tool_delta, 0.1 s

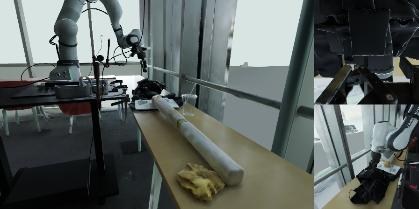R -108 141 1535, 18 98 6, -27 -1 96, 59. Camera 372, 0 28 96, 100 0 0

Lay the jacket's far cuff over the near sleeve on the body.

R507483435501509499512
